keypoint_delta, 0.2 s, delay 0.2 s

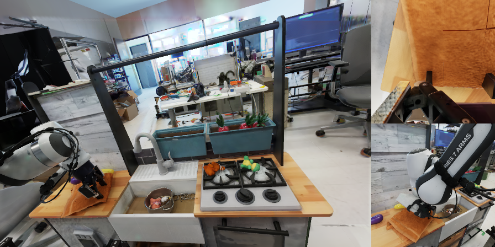R -461 434 484, 19 98 2, -24 2 97, 66. Camera 453, -8 38 92, 98 21 0

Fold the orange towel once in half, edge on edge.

R502511501487502547506498461
